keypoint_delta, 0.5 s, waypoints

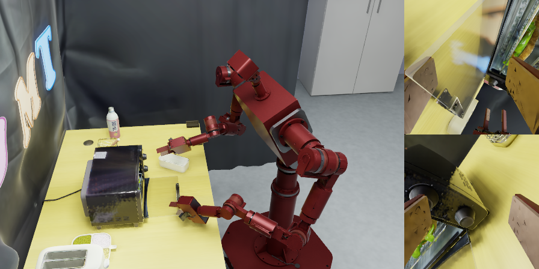R -206 1219 1627, -95 32 -9, 19 75 64, 56. L -117 1289 1301, -76 41 50, -50 -87 -5, 51. Base. Camera 1346, 0 56 83, 100 0 0

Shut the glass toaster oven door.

R499500498501509502499496504 L495451500503504501499496501 B500500500
